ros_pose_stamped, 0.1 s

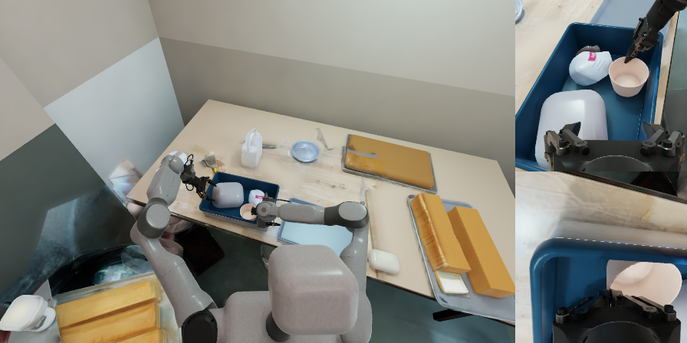R 577 41 68, 47 11 -87, 7 98 16, 4. L 624 270 197, 3 -60 -80, -100 2 -5, 89. Camera -73 71 1213, 64 -3 -77, -2 -100 2
right_pose: {position: {x: 0.5770, y: 0.0406, z: 0.0678}, orientation: {x: 0.053, y: 0.967, z: 0.071, w: 0.240}}
right_gripper: {position: 0.0040}
left_pose: {position: {x: 0.6238, y: 0.2696, z: 0.1969}, orientation: {x: 0.658, y: -0.682, z: 0.239, w: 0.211}}
left_gripper: {position: 0.0894}

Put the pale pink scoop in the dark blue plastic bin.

right_pose: {position: {x: 0.5763, y: 0.0404, z: 0.0594}, orientation: {x: 0.052, y: 0.967, z: 0.070, w: 0.240}}
right_gripper: {position: 0.0000}
left_pose: {position: {x: 0.6239, y: 0.2694, z: 0.1969}, orientation: {x: 0.658, y: -0.682, z: 0.238, w: 0.210}}
